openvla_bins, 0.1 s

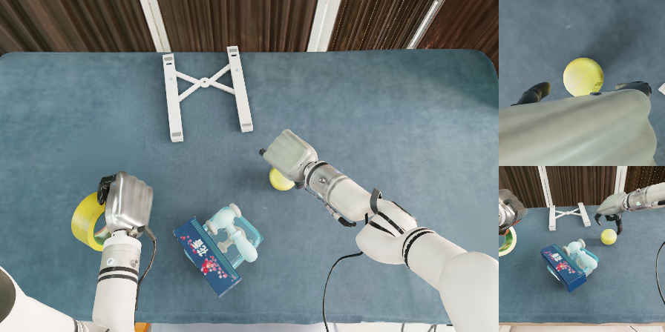R 82 9 853, -1 39 92, -65 -70 29, 85, tips 3 86 132, -1 155 139, -16 90 98, -25 93 73, -49 92 72. L -258 73 741, -59 2 81, 26 -94 22, 15, tips -25 93 112, -15 112 150, 4 76 101, 21 83 94, 39 86 86. Camera 866, 1 -40 -92

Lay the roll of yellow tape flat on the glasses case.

128 128 128 128 128 128 245 128 128 128 128 128 128 128 128 128 128 128 128 128 128 128 135 128 123 120 139 126 0 128 128 128 128 128 128 128 128 128 128 128 128 128 128 128
